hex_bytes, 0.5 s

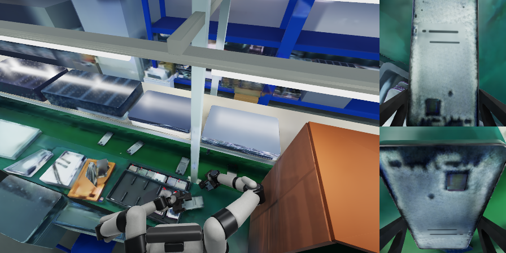R 179 1189 522, 19 98 9, -50 2 86, 76. L -36 1159 359, 51 86 10, 16 2 -99, 76. Camera 1264, 0 74 67, 100 0 0

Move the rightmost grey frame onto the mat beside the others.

9017427E286E781A4D4C88B2AFE9457C480D8104B8
